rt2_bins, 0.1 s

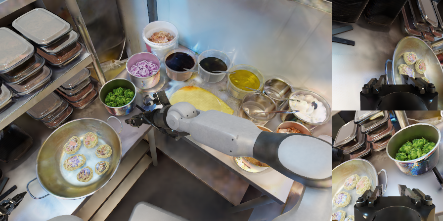R 436 299 127, 2 77 -63, 83 -37 -43, 34. L 34 503 133, 70 14 -70, 69 -37 62, 31. Camera 115 7 881, 48 18 -86, 36 -93 0

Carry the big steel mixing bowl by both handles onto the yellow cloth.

0 127 130 126 129 129 128 161 126 128 128 126 127 130 163
